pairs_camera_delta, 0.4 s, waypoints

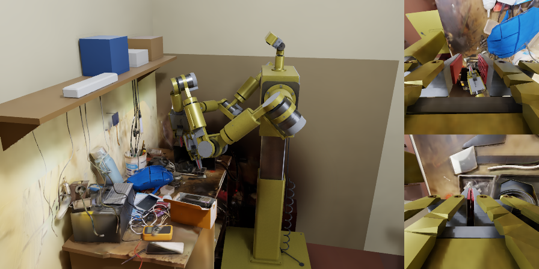R -13 183 2080, 24 93 27, -94 15 31, 1. L -84 45 1734, 10 73 68, -97 -8 22, 28. Camera 928, 0 -94 -34

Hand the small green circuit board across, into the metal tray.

R: position x=+2 y=+3 z=-1 rotation rx=-0.5 ry=+0.1 rz=-0.4 grip=+13 | L: position x=+0 y=+0 z=+0 rotation rx=+0.0 ry=+0.0 rz=+0.4 grip=+1
